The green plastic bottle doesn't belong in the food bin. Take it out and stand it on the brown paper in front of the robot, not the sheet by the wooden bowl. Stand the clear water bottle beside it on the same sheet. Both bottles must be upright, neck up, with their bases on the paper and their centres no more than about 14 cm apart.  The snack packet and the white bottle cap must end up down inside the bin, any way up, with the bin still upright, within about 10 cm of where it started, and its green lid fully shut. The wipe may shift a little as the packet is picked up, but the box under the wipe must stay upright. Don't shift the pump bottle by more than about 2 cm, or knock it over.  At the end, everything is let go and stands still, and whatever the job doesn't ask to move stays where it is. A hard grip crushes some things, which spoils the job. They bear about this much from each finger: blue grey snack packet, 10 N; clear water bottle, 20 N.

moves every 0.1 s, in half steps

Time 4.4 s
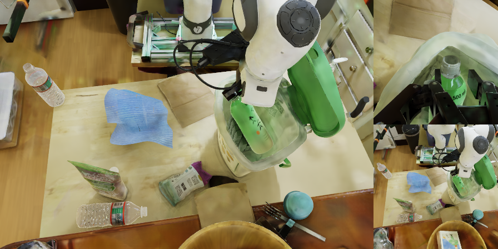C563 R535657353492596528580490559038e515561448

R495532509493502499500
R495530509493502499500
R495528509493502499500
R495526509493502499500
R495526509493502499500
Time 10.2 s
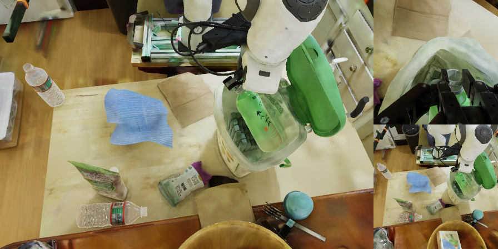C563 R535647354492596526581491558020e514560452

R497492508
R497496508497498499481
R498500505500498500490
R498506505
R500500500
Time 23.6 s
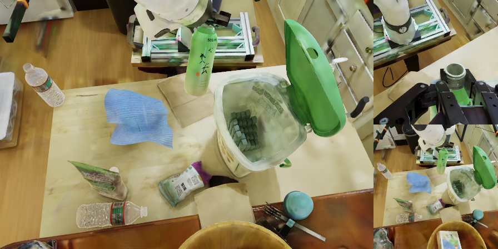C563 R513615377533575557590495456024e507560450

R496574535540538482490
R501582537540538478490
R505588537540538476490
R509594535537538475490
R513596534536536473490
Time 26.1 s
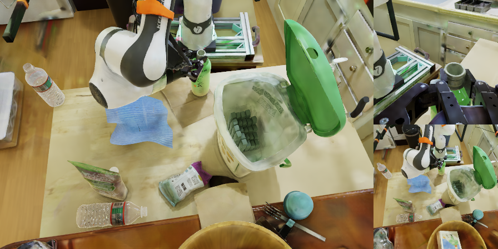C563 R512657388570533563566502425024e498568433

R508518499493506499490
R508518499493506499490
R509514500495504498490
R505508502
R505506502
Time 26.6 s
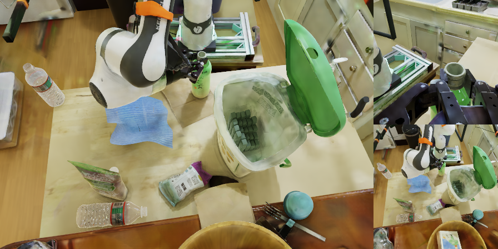C563 R513659388572533561565501424024e498568433

R504506500
R504506500
R504506498
R504506498
R503506497
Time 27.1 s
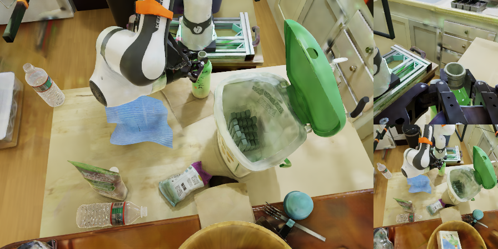C563 R513659388572533560564500423024e498567434

R503506497
R501506497
R501506497498500501526
R501506497498500501526
R501506497498500501526
R499504498499498503517
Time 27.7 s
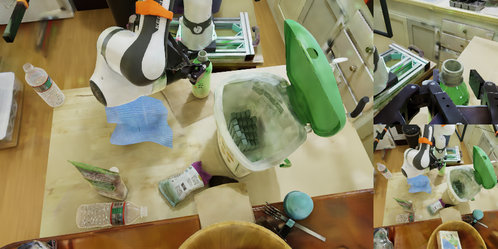C563 R514660388573534559563499423046e498567434

R499498503501498502508
R499494503
R498492501
R496492502
R496492502
R496492502
R496494502
R496494502
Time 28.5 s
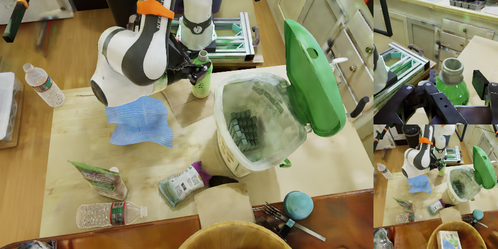C563 R514660388573535559564499423050e499567434

R496494502
R496496502
R496496502
hold
hold
hold
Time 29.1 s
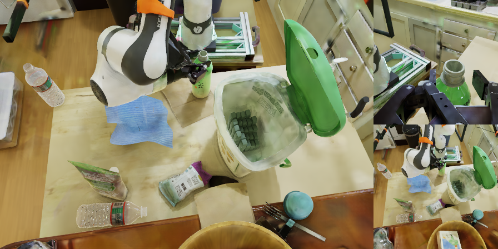C563 R513659388572534560564499423050e499567434

R493484494
R486468489
R474446481500498500500
R463430475
R441438476495490504500
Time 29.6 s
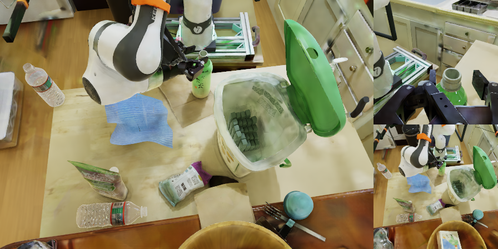C563 R510652386571534561565500424050e498567434

R421450476493484505500
R416466478492480506500
R407482478491476504500
R403496478490474502500
R397506476492470501500
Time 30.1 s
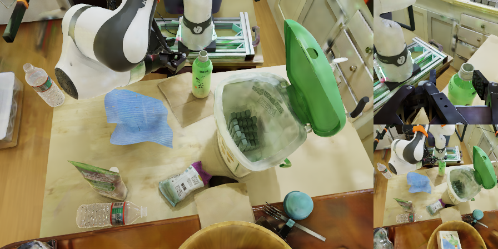C563 R495644384560542567574502433050e496568432

R420510477493476499500
R417510476492474497500
R412510475492472497500
R402508476490470498500
R420508477492474497500
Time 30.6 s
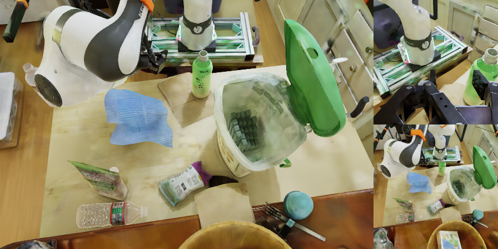C563 R479643383548548574583503444050e494572426

R420510477489474496535
R415510476489472496535
R404512477488468497532
R422512478491474495523
R420512477490474493513
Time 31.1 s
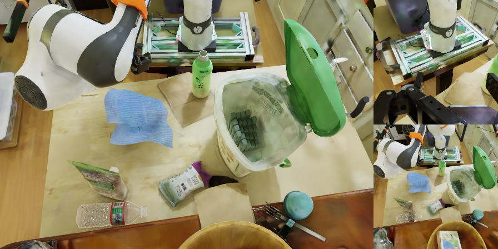C563 R464643381535553577590504457083e492576423

R413514477489472494500
R403516478487468495500
R420518477489472494500
R416522474486472493500
R411524472484470494500
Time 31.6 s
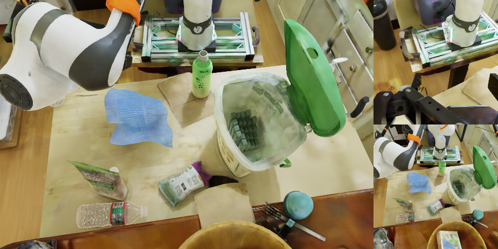C563 R449642380522557579595504470085e490578420

R399526470482466495500
R416526474486472493500
R414526475486470493500
R409526473486468493500
R397528471484464494500
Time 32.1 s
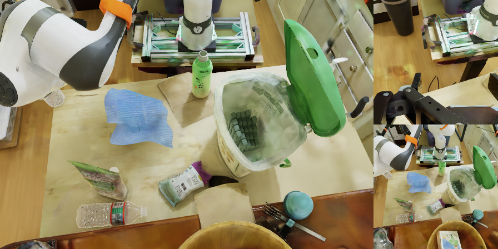C563 R434642379509562578599504485085e488579420

R418526473486470493500
R414528475485470491500
R410528474485468491500
R398528473485464491500
R417528476488470492500
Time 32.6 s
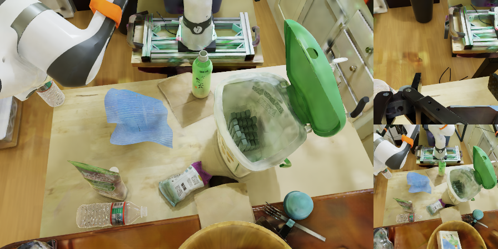C563 R418643377497568574600503500085e485580420

R414528475487470490500
R410530474487468490500
R398532473485464491500
R415530476490468491500
R413534477489468490500
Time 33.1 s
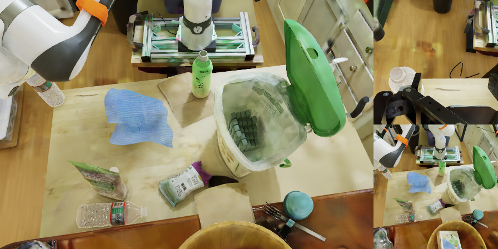C563 R403644376488572568599503515085e483580422

R411536476489466490500
R407540473487466490500
R420536477490470491500
R433542482491474491500
R444544483493476490500
